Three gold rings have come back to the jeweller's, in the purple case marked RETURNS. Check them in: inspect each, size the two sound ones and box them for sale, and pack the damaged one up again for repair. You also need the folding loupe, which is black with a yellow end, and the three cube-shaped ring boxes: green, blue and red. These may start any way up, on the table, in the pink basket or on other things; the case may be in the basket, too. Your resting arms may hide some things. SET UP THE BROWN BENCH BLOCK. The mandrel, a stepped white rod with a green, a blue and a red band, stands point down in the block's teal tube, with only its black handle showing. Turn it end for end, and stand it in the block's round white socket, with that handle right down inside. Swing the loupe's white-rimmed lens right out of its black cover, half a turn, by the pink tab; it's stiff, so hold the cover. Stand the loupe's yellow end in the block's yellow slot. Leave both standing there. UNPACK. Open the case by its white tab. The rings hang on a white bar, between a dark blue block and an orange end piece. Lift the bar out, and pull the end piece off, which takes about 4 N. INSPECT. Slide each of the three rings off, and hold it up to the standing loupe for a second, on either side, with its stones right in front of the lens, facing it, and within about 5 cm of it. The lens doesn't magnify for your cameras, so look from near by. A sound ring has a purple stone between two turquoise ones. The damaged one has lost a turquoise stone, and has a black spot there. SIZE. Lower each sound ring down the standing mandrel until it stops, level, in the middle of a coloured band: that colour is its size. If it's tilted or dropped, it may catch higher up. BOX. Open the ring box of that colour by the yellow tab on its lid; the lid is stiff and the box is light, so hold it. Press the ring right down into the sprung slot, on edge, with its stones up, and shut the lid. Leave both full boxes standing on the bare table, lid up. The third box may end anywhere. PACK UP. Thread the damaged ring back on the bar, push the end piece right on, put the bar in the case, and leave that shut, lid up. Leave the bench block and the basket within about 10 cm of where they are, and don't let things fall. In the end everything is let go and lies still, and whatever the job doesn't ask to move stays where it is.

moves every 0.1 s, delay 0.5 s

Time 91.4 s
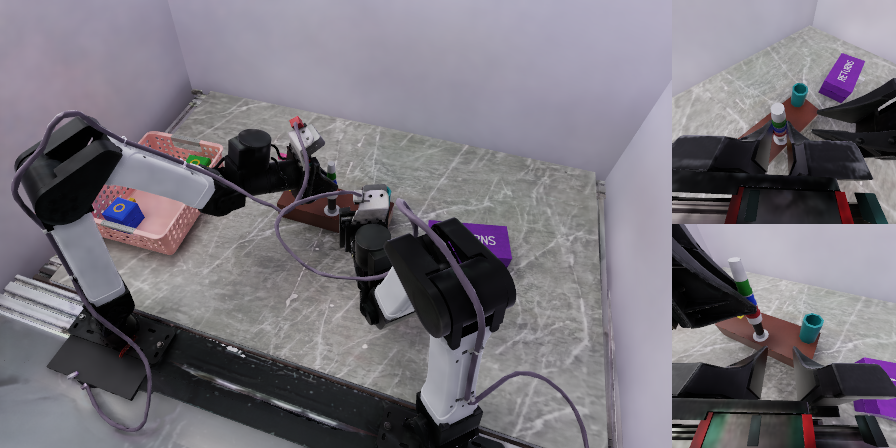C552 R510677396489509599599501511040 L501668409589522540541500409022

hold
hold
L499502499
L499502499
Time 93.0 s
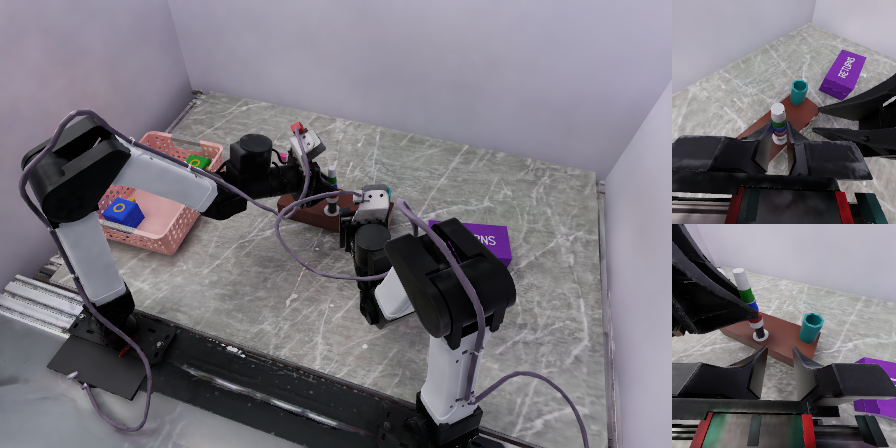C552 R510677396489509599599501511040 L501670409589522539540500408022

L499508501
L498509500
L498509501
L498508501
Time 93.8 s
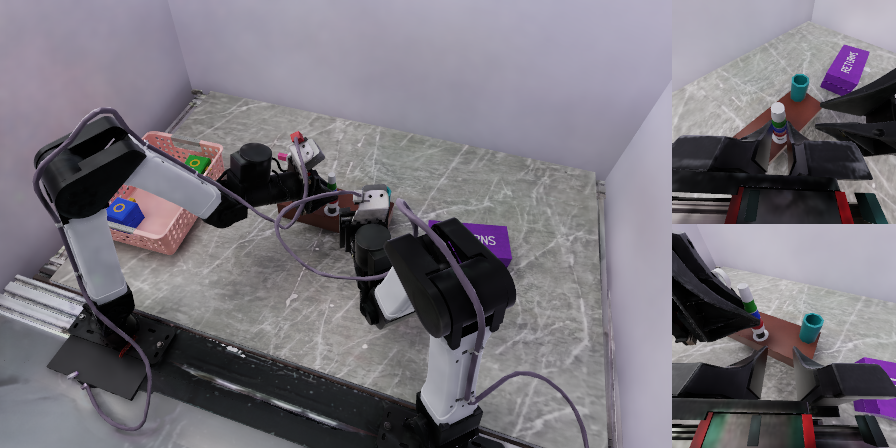C552 R510677396489509599599501511040 L501674409590520539539502408022

L499514501497499501490
L499515501497498502490
L500500500500500500490
L500500500
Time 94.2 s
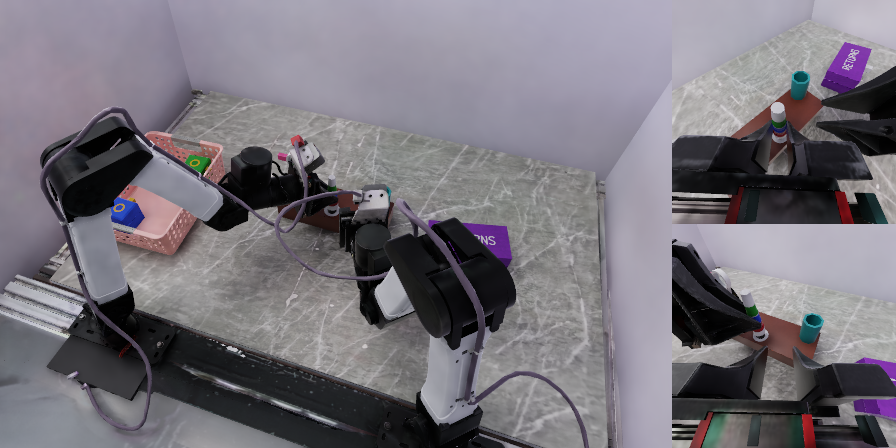C552 R510677396489509599599501511040 L501676409590520539539502408022

L499498501
L500498500
R513511488490500497490 L500498500500500500523
R525523476481500493490 L500498500500500500523
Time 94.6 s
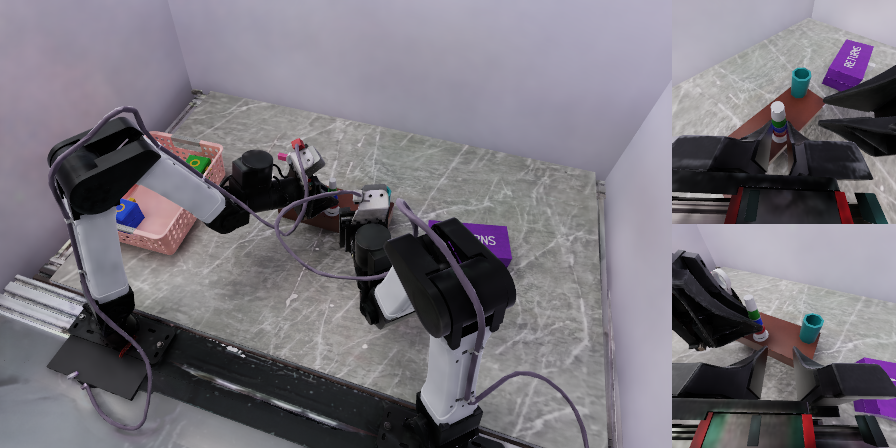C552 R510677396489509599599501511040 L501678409590520539539502408022

R543522461474501491492 L490495495500500500521
R554518449471501491500 L479494491
R558516443470501492500 L470492487
R558519441469501493500 L466483488
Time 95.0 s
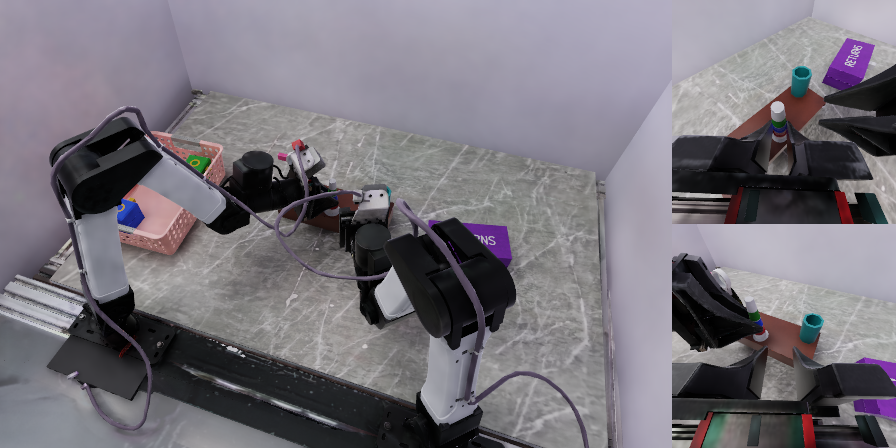C552 R510677396489509599599501511039 L501679409590520539539502408022

R555529442466500496500 L477481495502499498500
R553534443464500499500 L487488498
R554533454465502503500 L495496501
R555525464469504507500 L496500501
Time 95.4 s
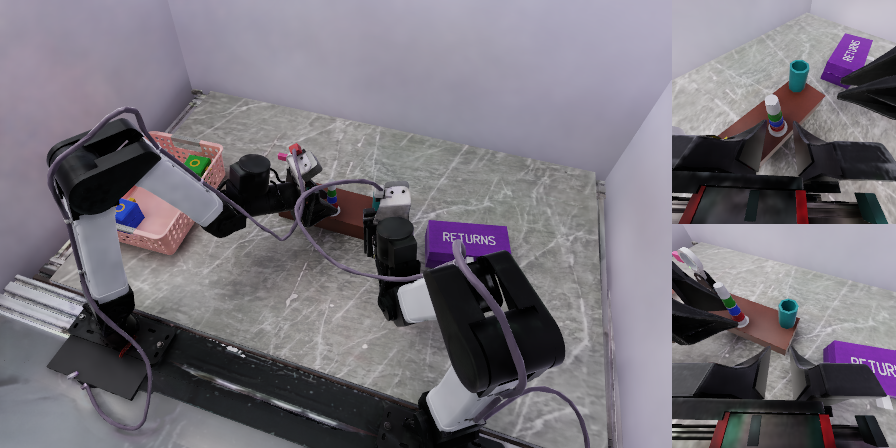C552 R524676389495525597600497506031 L498680406590522537538501408043

R549520474474505508500 L496500502
R542521480478504508500 L496500502
R519520484484500506500 L496501502
R502515488490496504500 L496501501
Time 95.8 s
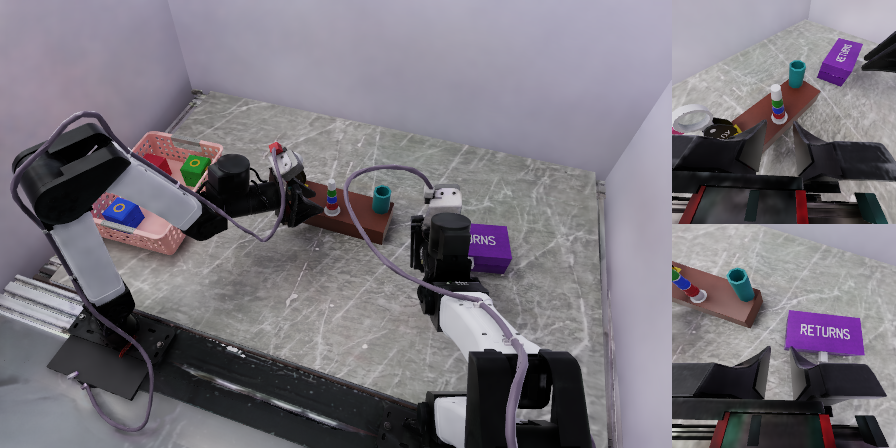C552 R546677376505547588600495497031 L492676404591519538538502408043

R491508493495495503500 L497501500
R491504497497495502500 L498501500
R493502498498496501500
R494501499499496501500
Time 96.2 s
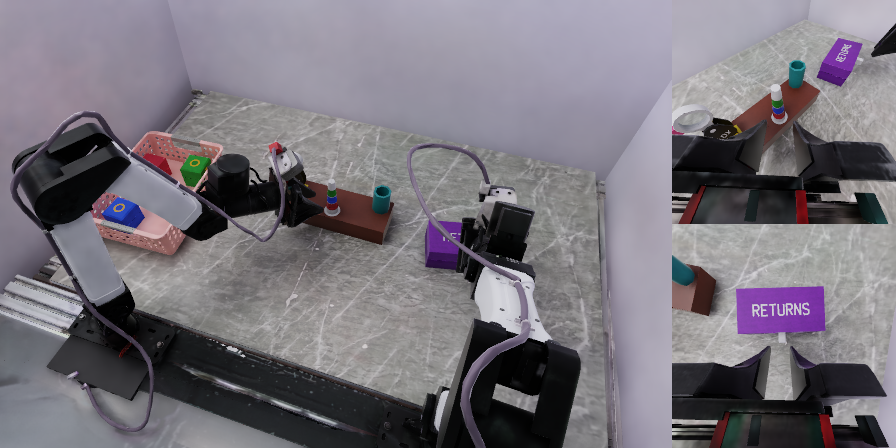C552 R566680370512566574599499485031 L492676404591519538538502408043

R495501500499497501500
R496500500
R498500501
hold
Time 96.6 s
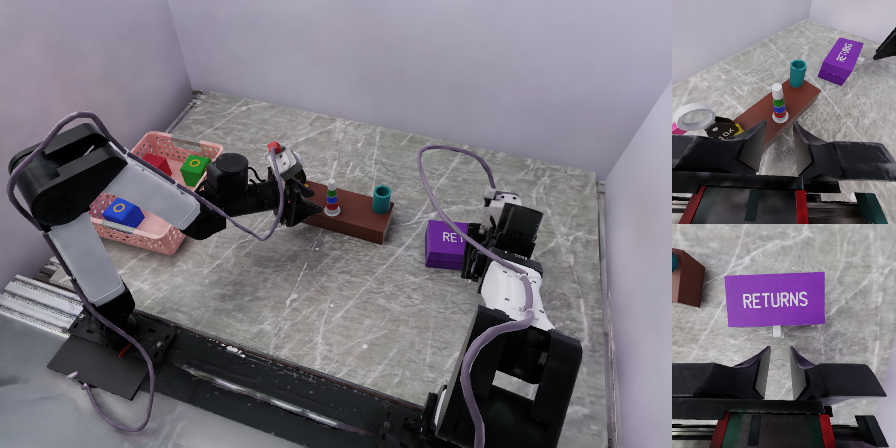C552 R567683368510570571599501485031 L491675404590519538538502408043

hold
hold
hold
hold
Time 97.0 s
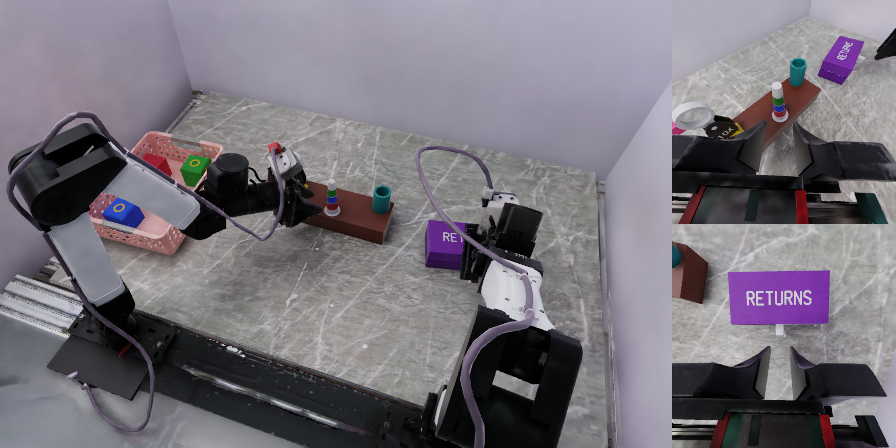C552 R566683368507571570599502488031 L491676404590520538538502408043

hold
R501504507501500500500
R502508513502500499500
R502509517
R503505516504501498500
R505501515504502498500
R506500513504502498500
R506503511503503499500
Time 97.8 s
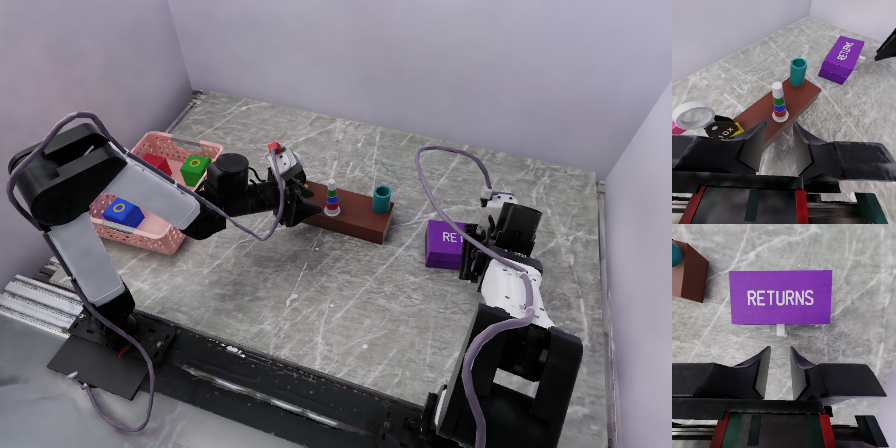C552 R566683368507571570599502489031 L491676404590520538539502408043

R506504510502503499500
R505504510502503499500
R505503510502503499500
R505501509503503499500
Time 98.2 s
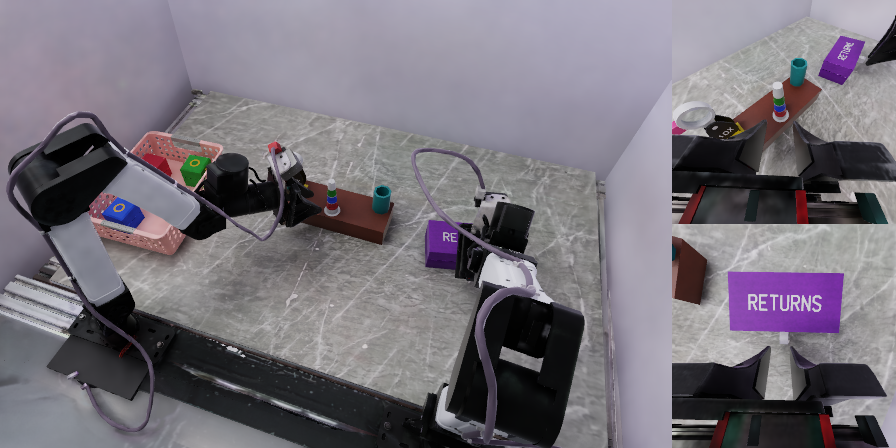C552 R565687371504572569600502491031 L491676404590520538539502408043

R506498508503504498500
R506496506503504498500
R506496505503504499500
R506497504503504499500
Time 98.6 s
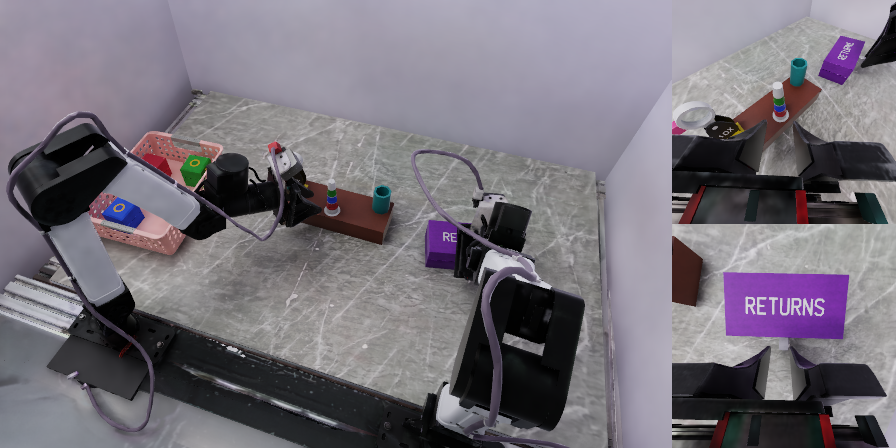C552 R565690373504573568600503492031 L491676404590520538539502408043

R506497504503504499500
R506498503502503499500
R504499501
R503500499
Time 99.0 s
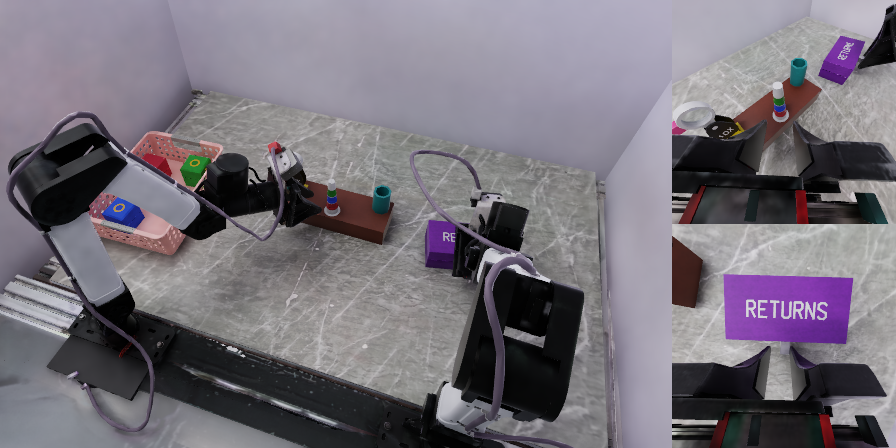C552 R564691374503573569600503492031 L491676404590520538539502408043

R501501499
hold
hold
hold
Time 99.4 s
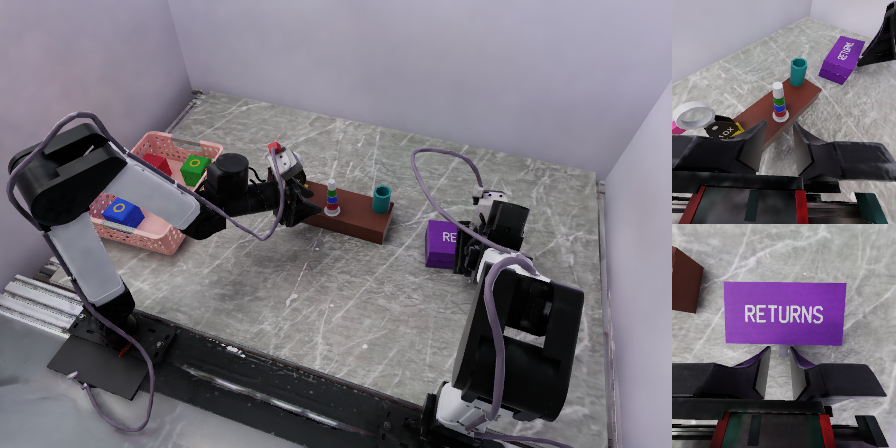C552 R565690375505571570600502491031 L491676404590520538539502408043

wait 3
R499501499500500500495
R499501499500500500495
R499501499500500500495
R500501499500500500495
R500501499500500500495
R500501499500500500495
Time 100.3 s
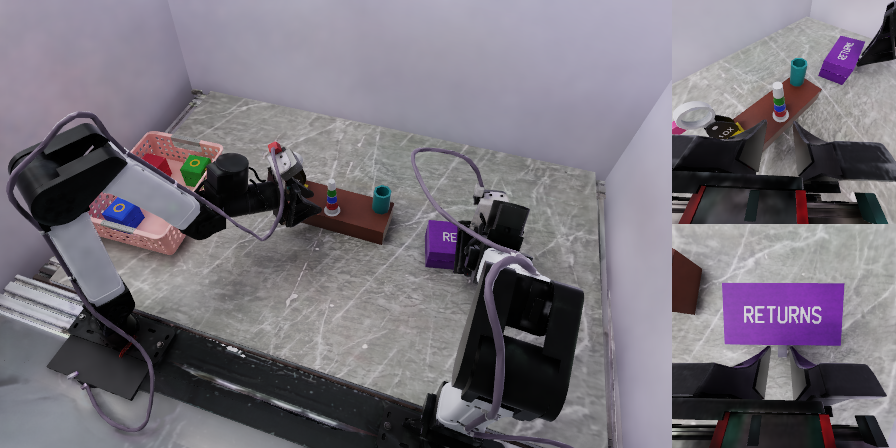C552 R566690376506571570599502490030 L491676404590520538539502408043

R499501499500500500495
R499501499500500500495
R499501499500500500495
R498501499500500501495
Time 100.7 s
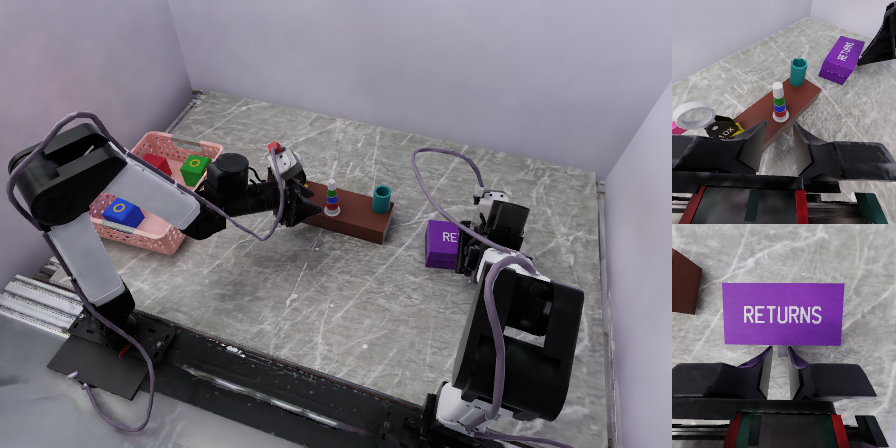C552 R566690376506571570599502490023 L491676404590520538539502408043

R498501499500499501495
R497501499500499501495
R497501499499499501495
R497501499499499501495
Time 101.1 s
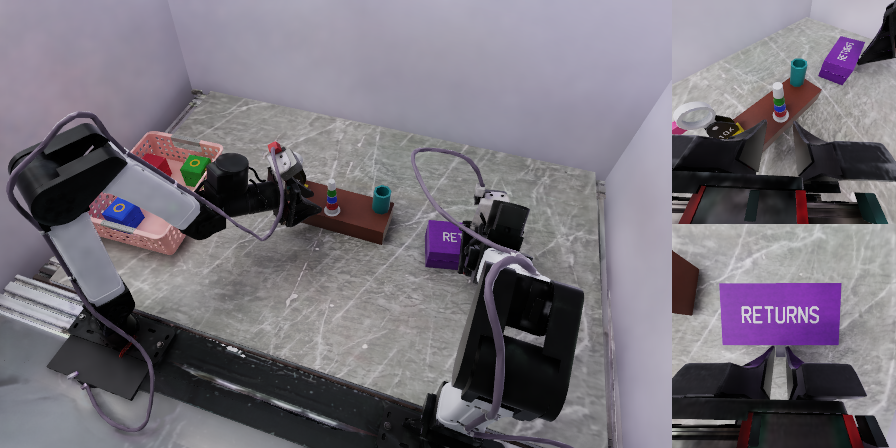C552 R566690375507571570599501489017 L491676404590520538539502408043

R498501499499499501508
R498501499
R498501499
R498501499
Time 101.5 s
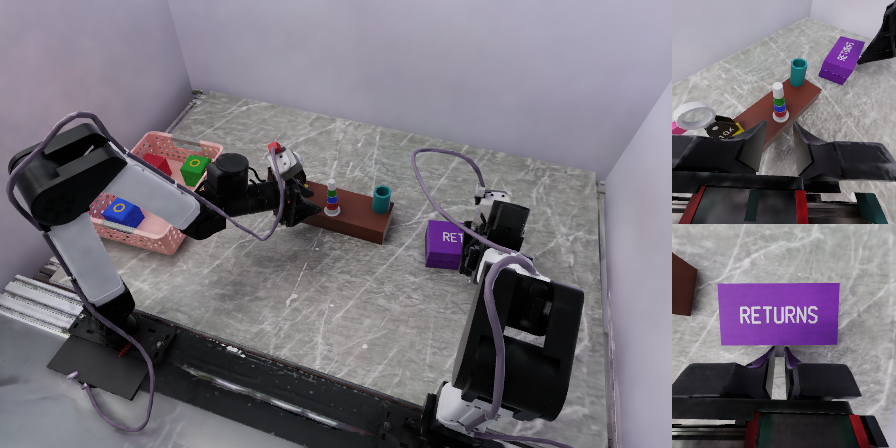C552 R567690375508571570599500488014 L491676404590520538539502408043

R498501499
R498501499
R498501499
R498501499
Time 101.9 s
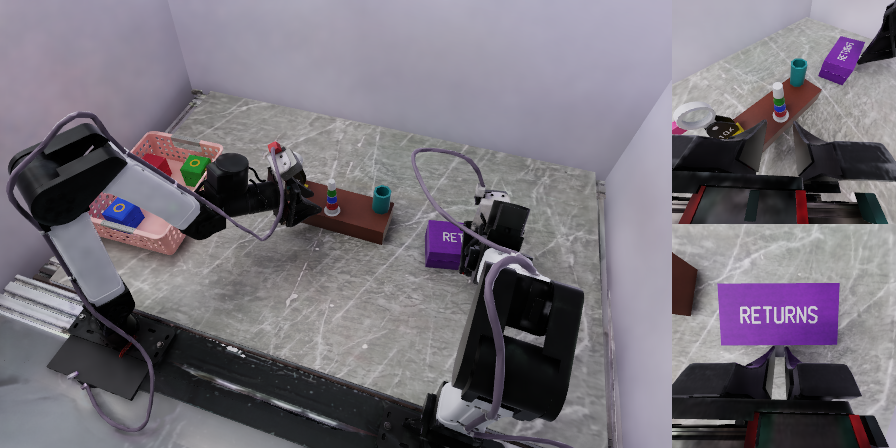C552 R567690375508571570599501488014 L491676404590520538539502408043

R498501499
R498501499
R498501499
R498501499
R498501499
R498501499
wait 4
R499492498498500501500
R498484497496501502500
R500473504496501502500
R502464512
R505457524504501498500
R507454533508501497500
R508465529508501496514
R508475523507502496514
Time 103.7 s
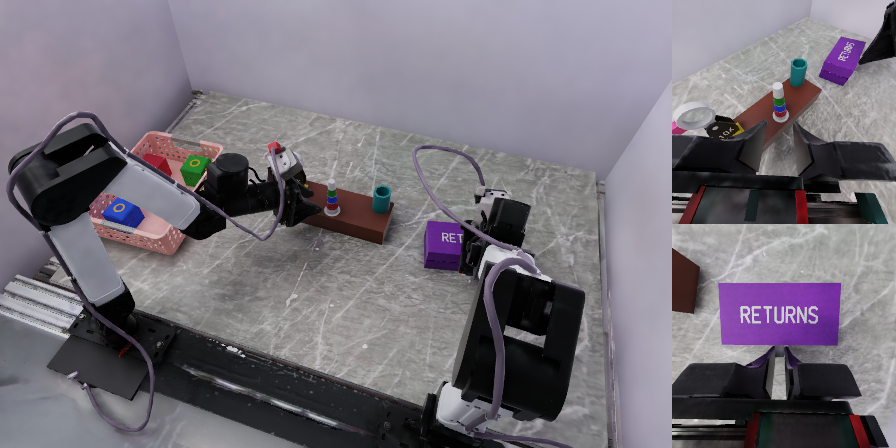C552 R566689375506573568599502489014 L491676404590520538539502408043

R507485516506503496511
R510491510504504496500
R512491510505505496500
R513491510505505496500
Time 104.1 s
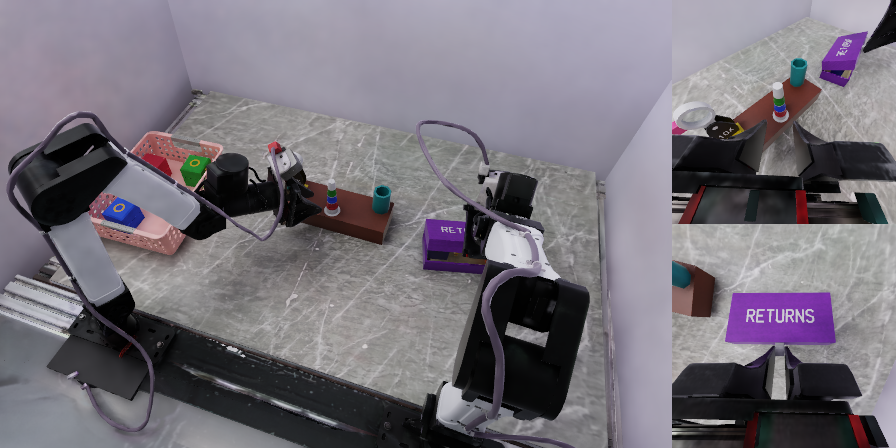C552 R566680378503575566599504491015 L491676404590520538539502408043

R513490510505505496500
R512491510505504495500
R510491504505503495500
R508494497505502495500
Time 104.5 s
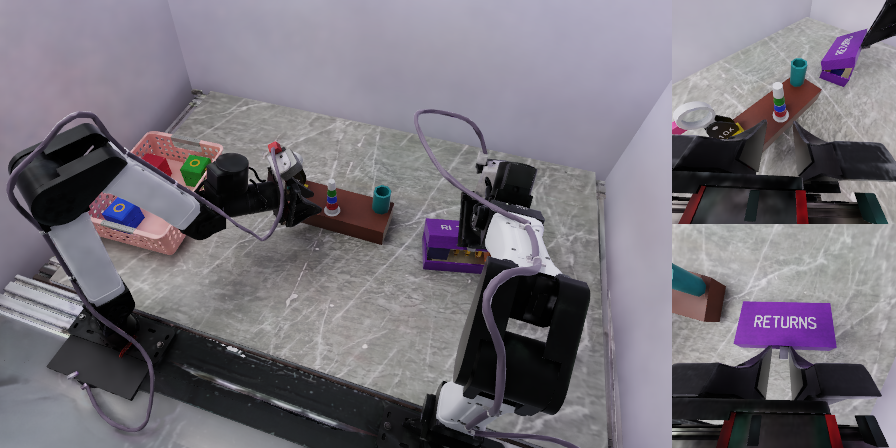C552 R564677381501574567600505493027 L491676404590520538539502408043

R505504488503501497500
R502511483
R500516479
R500516480499500499500
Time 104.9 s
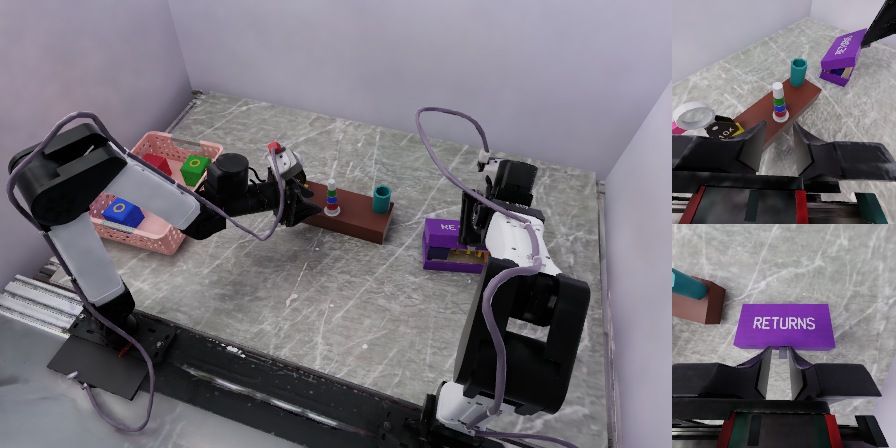C552 R565676382503573568599505491027 L491676404590520538539502408043

R499513483
R499510485
R499508486499499498500
R499508485
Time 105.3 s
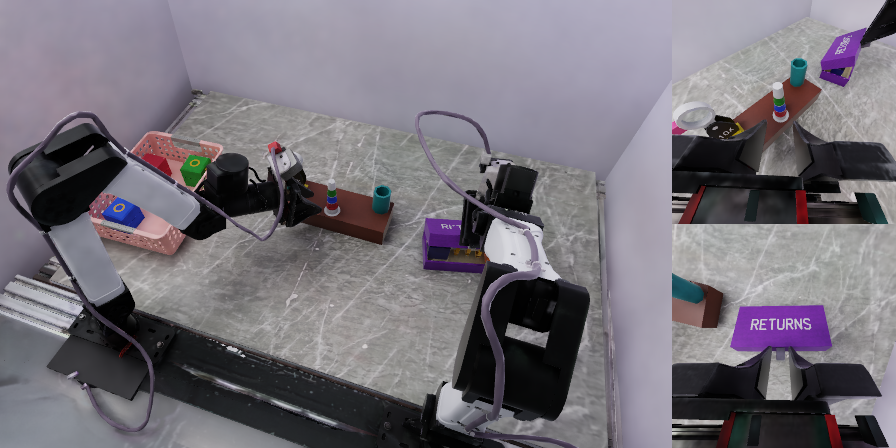C552 R566676382505571571599503490027 L491676404590520538539502408043

R499508485
R499509484
R499507486
R500505488
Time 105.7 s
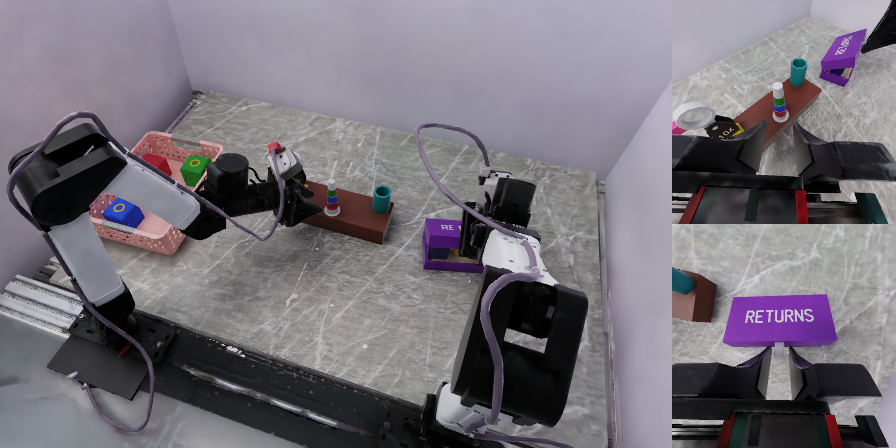C552 R566681378506571570599503489027 L491676404590520538539502408043

R500503490
R500502490
R500503489
R500503489
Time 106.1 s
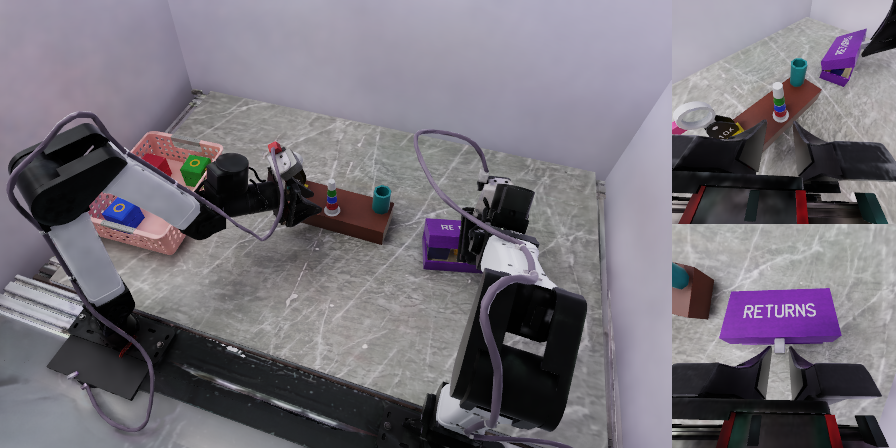C552 R565683377506572570599503489027 L491676404590520538539502408043

R499503491
R499502494
R499502497
R499503497
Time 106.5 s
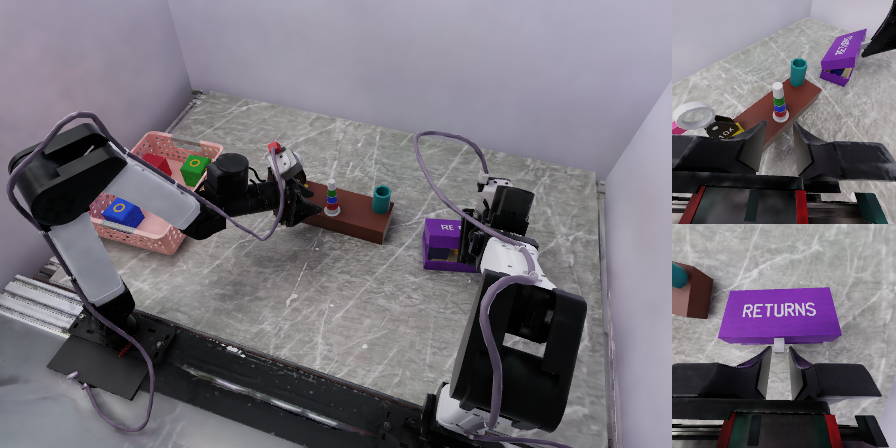C552 R566683376506571570599503489027 L491676404590520538539502408043

R499502498
R499502498
R499502498
R499501498
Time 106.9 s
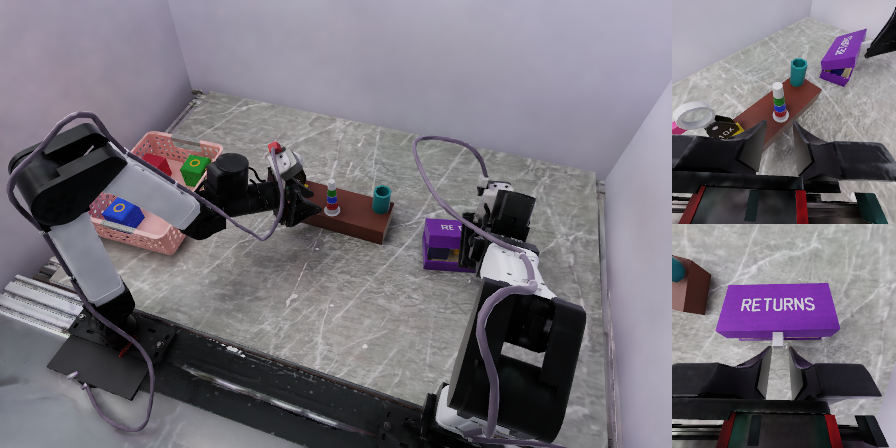C552 R566683375507571570599501489027 L491676404590520538539502408043

R499501498
R499501499
hold
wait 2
R498504500501499501500
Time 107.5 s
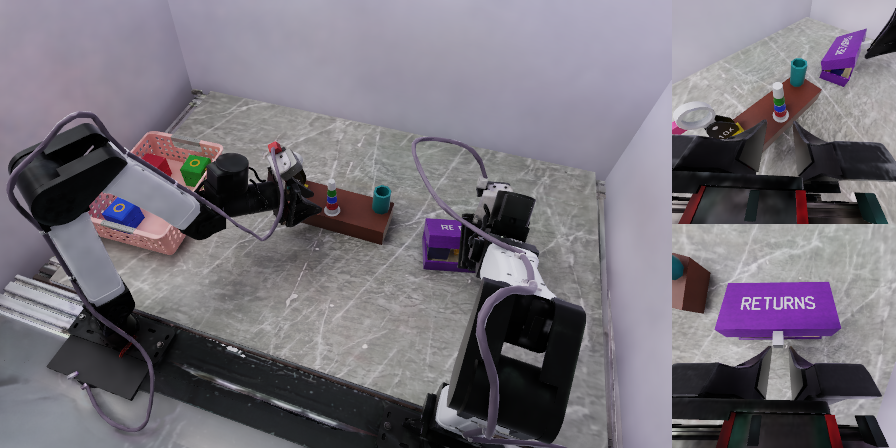C552 R566684374506571570599501490027 L491676404590520538539502408043

R497508499502498500500
R497512498
R498512501502499500500
R500506511502499500500
R501503518502499500500
R501502518498499501500
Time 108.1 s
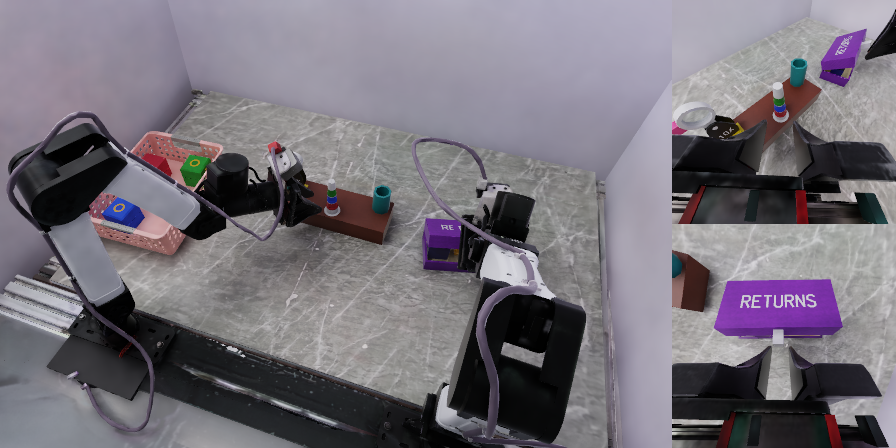C552 R565685373506572569599501490027 L491676404590520538539502408043

R501498517494499502500
R501483520492500501500
R499475519489500501500
R498474521487500502500
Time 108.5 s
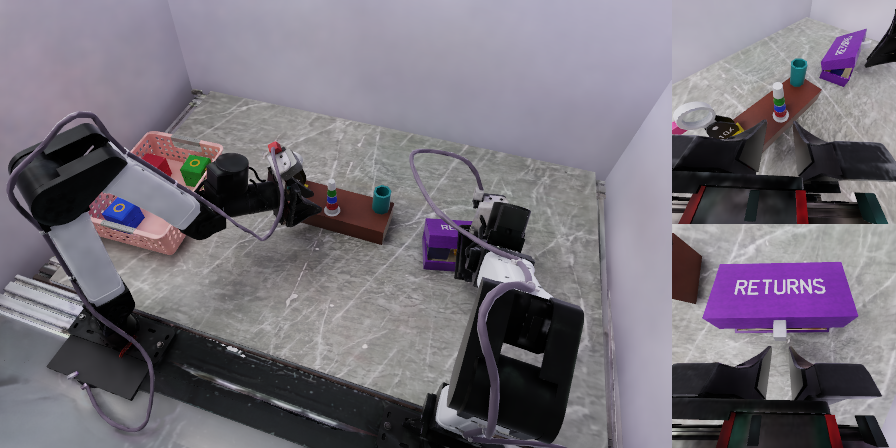C552 R564689371506574567599502490027 L491676404590520538539502408043

R499477522485501503500
R500484525484501503500
R500487530485501502500
R501493534488500501500
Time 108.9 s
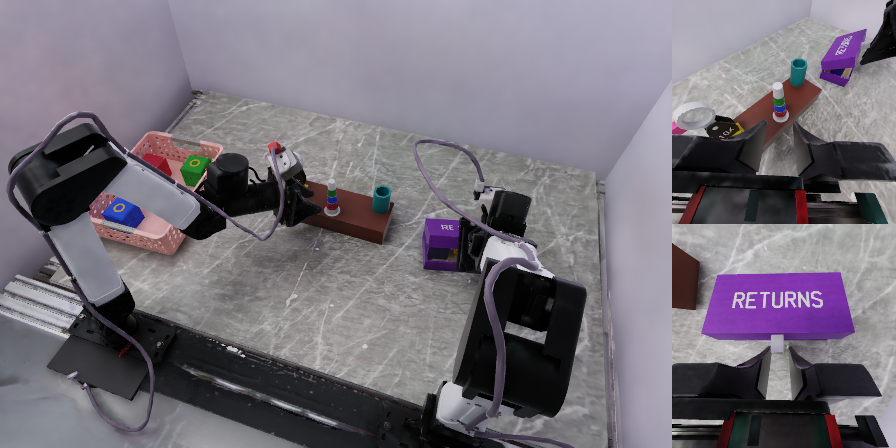C552 R565689374505576565599503490027 L491676404590520538539502408043

R501499533490501501500
R500505527491501501500
R499506516492501501500
R498504514494501501500
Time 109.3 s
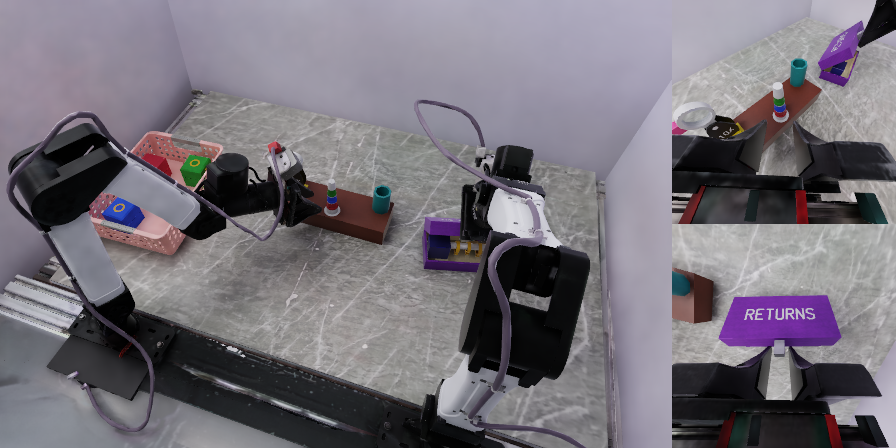C552 R566677384503583555600502491027 L491676404590520538539502408043

R498503514496501501500
R498504517497501501500
R498505516497500501500
R498505515497500501500
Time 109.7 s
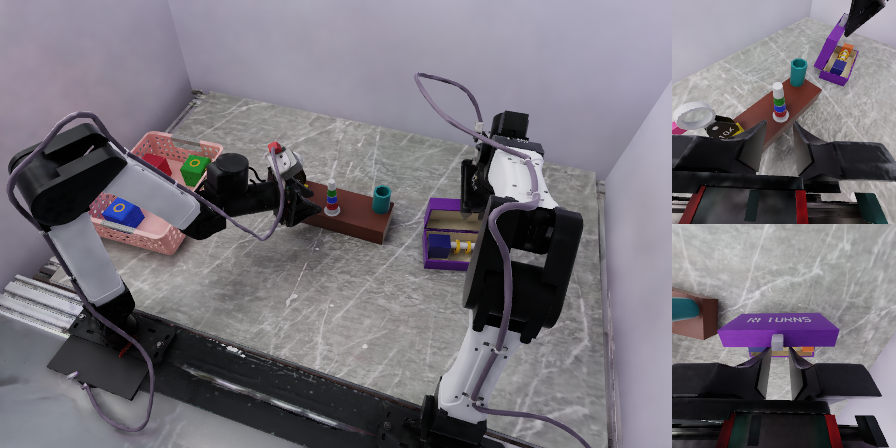C552 R568675393503587550600502491027 L491676404590520538539502408043

R498505514497500500500
R498505514
R498505514
R498505511
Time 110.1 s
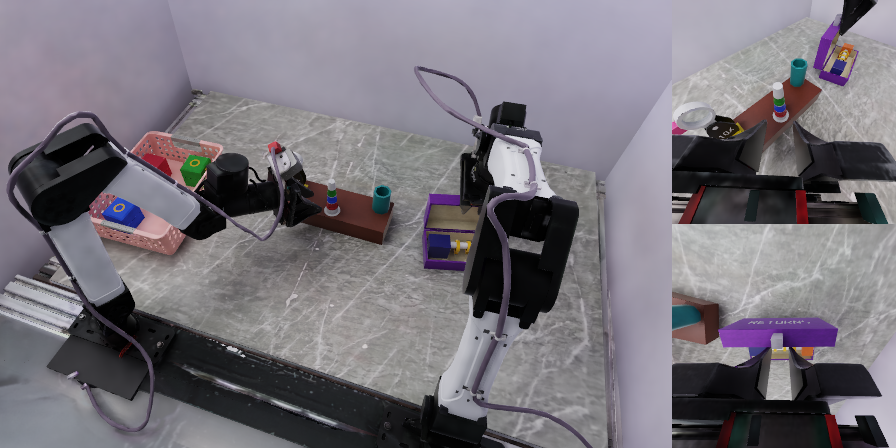C552 R568675397503589546600502491027 L491676404590520538539502408043

R497504508
R497504506
R497504506
R497504506
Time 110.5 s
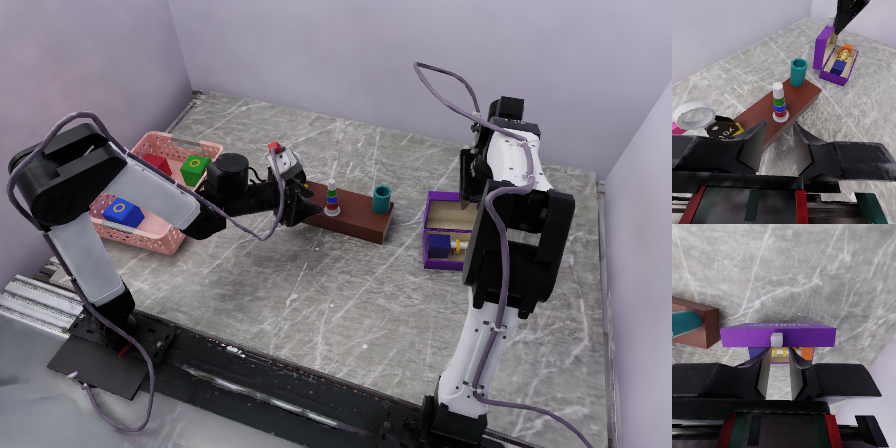C552 R568675400502589545600502491027 L491676404590520538539502408043

R497504506
R497503505
R498503503
hold
hold
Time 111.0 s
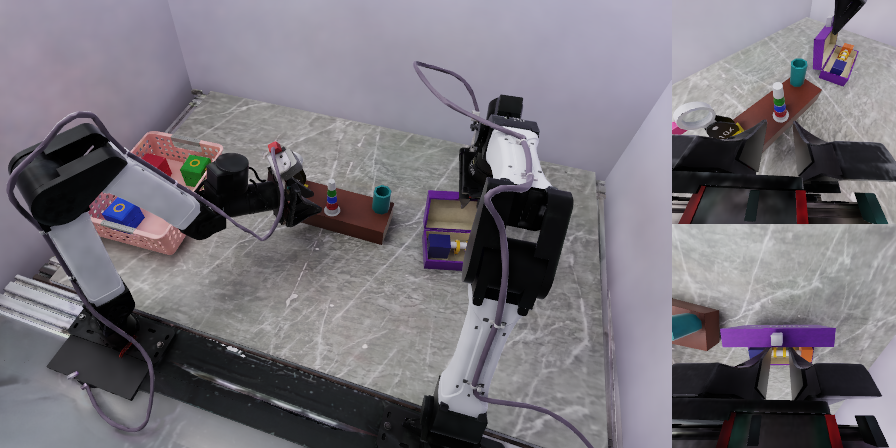C552 R568675401503590545600502491027 L491676404590520538539502408043

hold
hold
R499493489498494499500
R497487477496488498500
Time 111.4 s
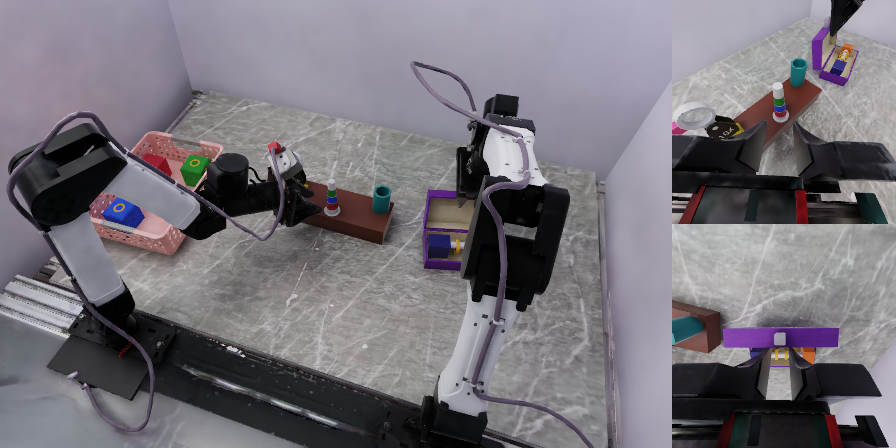C552 R567677402502590544600502491027 L491676404590520538539502408043

R493489474493475495525
R489491475492463492525
R485493479492455491517
R482495483492451491500
R480497486492449492500
R481500487491449492500
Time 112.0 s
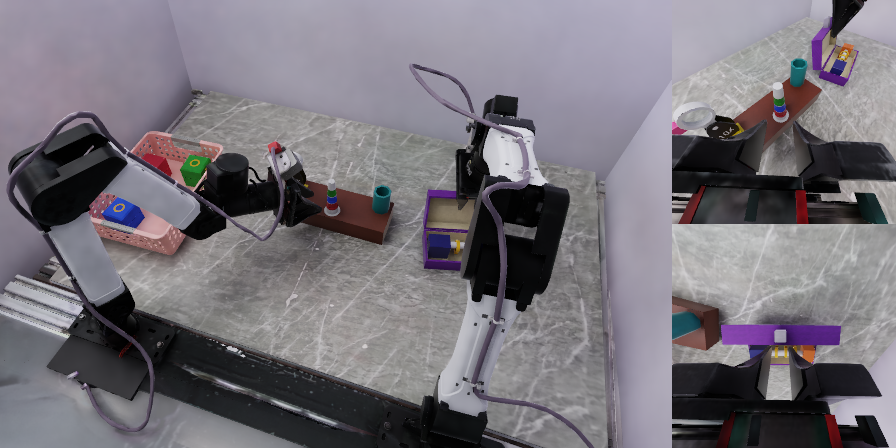C552 R567677401502591542600501493027 L491676404590520538539502408043

R482504486490449492500
R482509486488450492500
R483513485487450492500
R485515485486451491500
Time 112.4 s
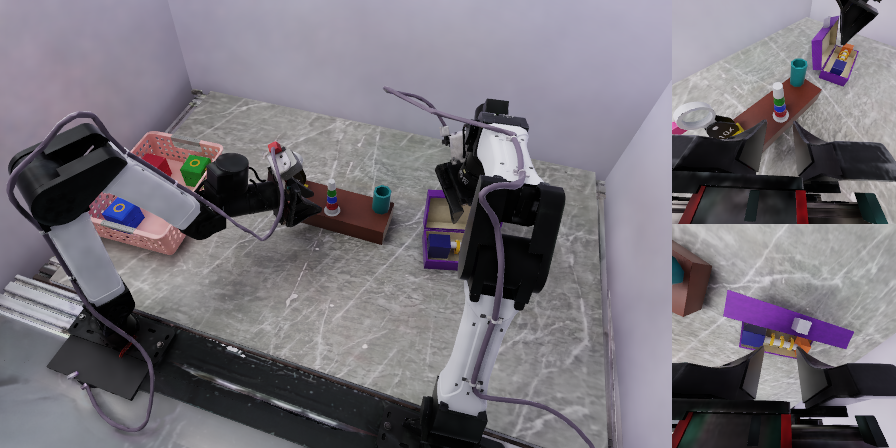C552 R565678394497595530595493530052 L491676404590520538539502408043

R486515485486453491500
R486514484487455491500
R486514484487460493500
R487515482487464493500
